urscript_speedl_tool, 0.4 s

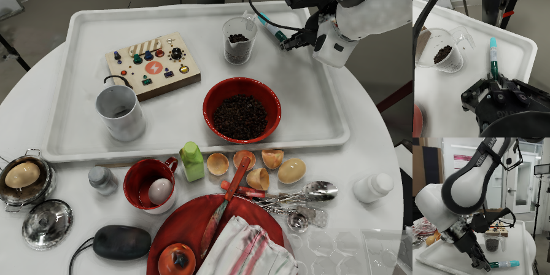R 209 527 536, -30 81 50, 86 0 51, 18. Camera 546, 0 89 45, 100 0 0

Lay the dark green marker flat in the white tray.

speedl(in_tool([0.000, 0.000, 0.000, -0.01, 0.00, 0.00]), a=5)
rq_move(132)
